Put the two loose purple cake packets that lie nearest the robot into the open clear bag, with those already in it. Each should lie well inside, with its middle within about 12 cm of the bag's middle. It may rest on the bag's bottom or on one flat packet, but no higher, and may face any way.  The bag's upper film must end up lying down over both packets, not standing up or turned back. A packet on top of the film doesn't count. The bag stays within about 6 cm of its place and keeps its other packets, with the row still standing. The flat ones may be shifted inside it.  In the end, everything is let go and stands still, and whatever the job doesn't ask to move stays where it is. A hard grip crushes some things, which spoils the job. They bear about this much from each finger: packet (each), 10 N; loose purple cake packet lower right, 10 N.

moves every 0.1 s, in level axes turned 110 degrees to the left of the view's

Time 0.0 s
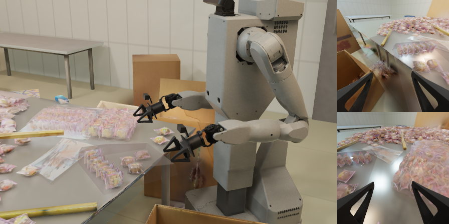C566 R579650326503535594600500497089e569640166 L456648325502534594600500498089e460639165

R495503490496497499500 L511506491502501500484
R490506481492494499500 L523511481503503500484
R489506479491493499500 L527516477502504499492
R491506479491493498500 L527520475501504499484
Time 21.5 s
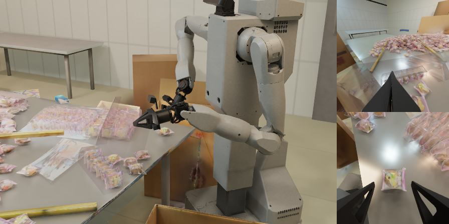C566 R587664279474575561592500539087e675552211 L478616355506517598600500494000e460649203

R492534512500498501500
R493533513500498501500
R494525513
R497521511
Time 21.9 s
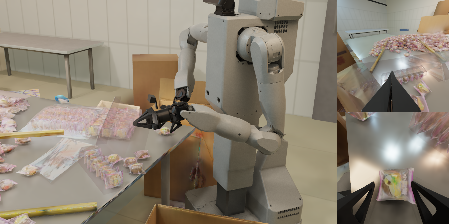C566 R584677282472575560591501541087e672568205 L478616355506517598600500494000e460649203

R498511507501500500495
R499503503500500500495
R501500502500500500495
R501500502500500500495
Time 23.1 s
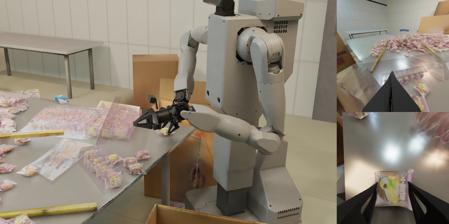C566 R584679284473575560591500541065e671572204 L478616355506517598600500494000e460649203

R500500500500500500495
R500500500500500500495
R500500500500500500495
R500500500500500500495
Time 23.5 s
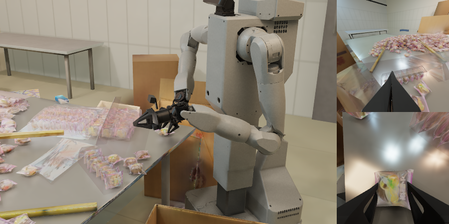C566 R584679284473575560591500541060e671572204 L478616355506517598600500494000e460649203

R500500500500500500495
R500500500500500500495
R500500500500500500508
R500486502
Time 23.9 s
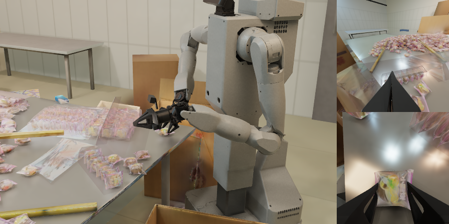C566 R584678283472575560591500541060e672570204 L478616355506517598600500494000e460649203

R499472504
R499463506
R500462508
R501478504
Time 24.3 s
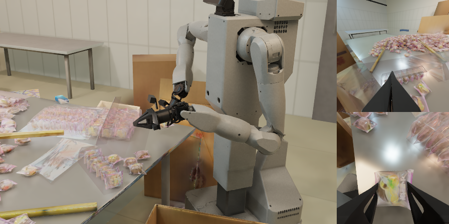C566 R583666285472575560591500542060e674561208 L478616355506517598600500494000e460649203

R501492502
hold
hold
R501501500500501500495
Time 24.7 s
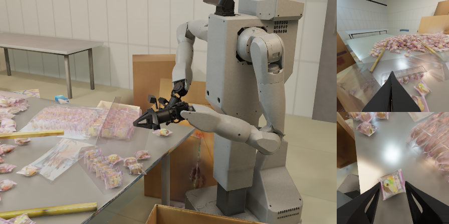C566 R583664286472575560591500542056e674559209 L478616355506517598600500494000e460649203

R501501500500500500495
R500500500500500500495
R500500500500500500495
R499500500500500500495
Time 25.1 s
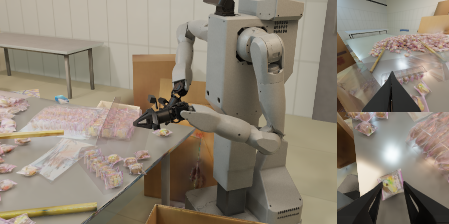C566 R583664286472575560591500542048e674559209 L478616355506517598600500494000e460649203

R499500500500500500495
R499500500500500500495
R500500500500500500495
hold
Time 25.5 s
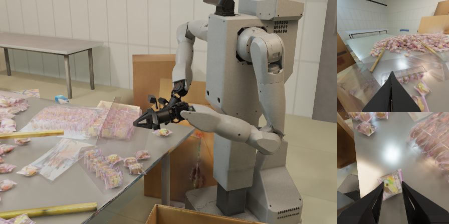C566 R583664286472575560591500542041e674559209 L478616355506517598600500494000e460649203

hold
hold
R500499499500507500540
R499498499500514500540
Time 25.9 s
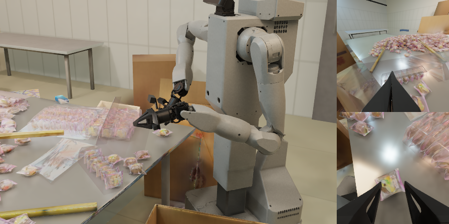C566 R586665287478575563594498535064e674561209 L478616355506517598600500494000e460649203

R495499498500517501536
R491498496500517502516
R494499496500517502506
R494499497500517502500
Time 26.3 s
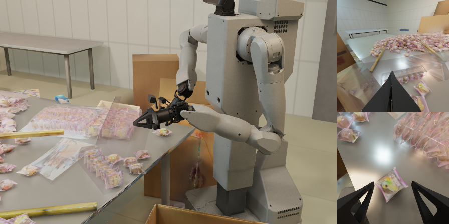C566 R584664286494575566599498511089e671571205 L478616355506517598600500494000e460649203

R495498498500517501500
R493498498500517502500
R493498498500517502500
R494498499500518502500e414598377
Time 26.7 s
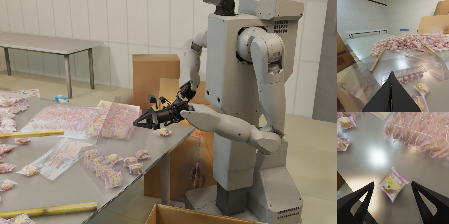C566 R582663287506574567600500492089e666584198 L478616355506517598600500494000e460649203

R499500494499522500500e370615348
R503502488498529500500e327625333
R510501487498535499500e288627329
R518499488498542498500e252624332
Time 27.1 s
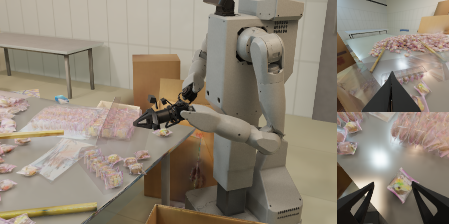C566 R575663287505573568599504489089e656599186 L478616355506517598600500494000e460649203

R524500485497548497500e220618338
R529501482495554496500e191609349
R533503478493559496500e164598361
R537504475492565496500e140585376
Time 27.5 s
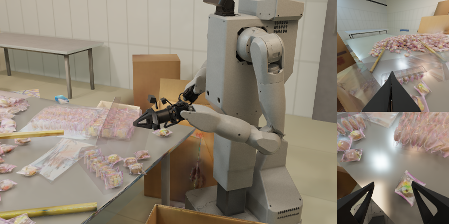C566 R570660290507570571598508483089e642612175 L478616355506517598600500494000e460649203

R541506472491563495500e155573387
R544508469489560495500e171561397
R546510466488557495500e188550407
R547512464487555495500e205540416
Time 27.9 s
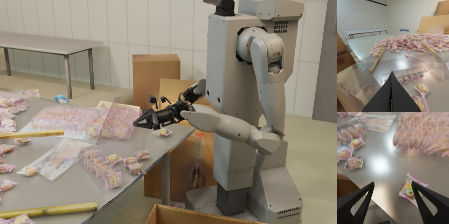C566 R568658293513568572596510474089e625621166 L478616355506517598600500494000e460649203

R547514462486552495500e223531425
R547516460485549495500e241523434
R546517459485545495500e260516442
R544518458484542496500e280510450
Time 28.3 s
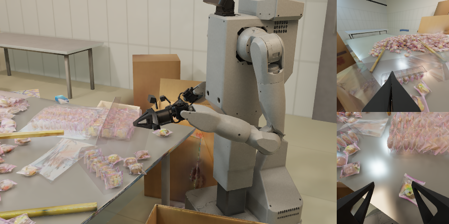C566 R570657294521567571592510462089e605628158 L478616355506517598600500494000e460649203

R541518459485538496500e300504458
R537518459485534497500e320500465
R534518461486531497500e341497471
R530517463487527498500e361494477
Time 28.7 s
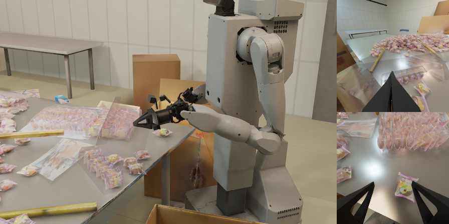C566 R575657291532569565586508450089e585630152 L478616355506517598600500494000e460649203

R525516467488523498500e383493482
R520514471489518499500e404492487
R515512476491514499500e426492491
R511509481493510499500e447493494
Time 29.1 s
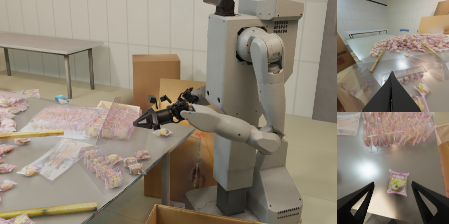C566 R580660286541573555578502438089e565630149 L478616355506517598600500494000e460649203

R506506488496506500500e468495497
R501503495499503501500
R502501499
R502501499
R502501499
R502501499
hold
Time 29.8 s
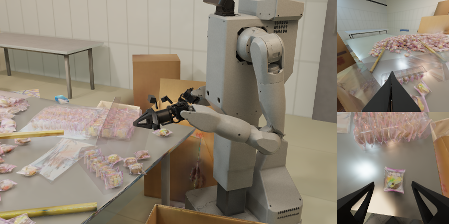C566 R580661284543575551576501435089e557628148 L478616355506517598600500494000e460649203

hold
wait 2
R503513502
R506527504500501500500
R507533505499502499496e482502508
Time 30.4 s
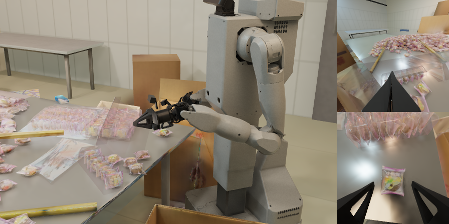C566 R583668284544574550575500434088e557629148 L478616355506517598600500494000e460649203

R506531506e477503509
R502526505500504501495
R500521506500503502500
R501511505500502501495
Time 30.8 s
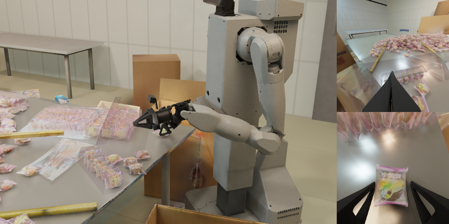C566 R584678285547575547572498431082e551630151 L478616355506517598600500494000e460649203

R501502504501501500495
R498499502501500501495
R498499501500500501495
R498499501500500500495
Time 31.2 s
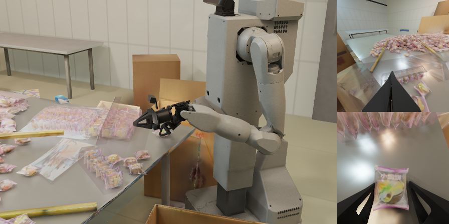C566 R585679285547574547572499431074e551630152 L478616355506517598600500494000e460649203

R498499502501500501495
R499499501500499501495
R499499501500500500495
R500499501500500500495
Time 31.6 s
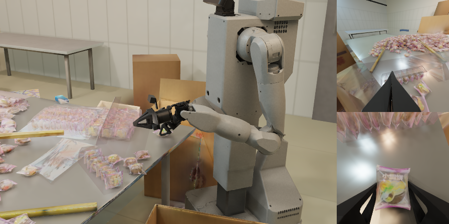C566 R585679286547575548572499431067e551630152 L478616355506517598600500494000e460649203

R500500500500500500495
R500500500500500500495
R500501500500500500495
R500501500500500500495
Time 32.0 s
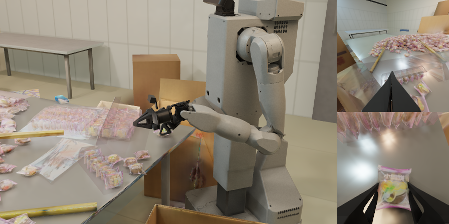C566 R585679286547575548572499431059e551630152 L478616355506517598600500494000e460649203

R501500500500500500495
R500500500500500500495
R500500500500500500495
R500500499500500500495
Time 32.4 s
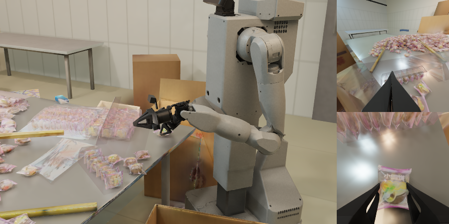C566 R585679286547575548572499431054e551630152 L478616355506517598600500494000e460649203

R500500500500500500495
R500500500500500500495
R500500500500500500495
R500500500500500500508
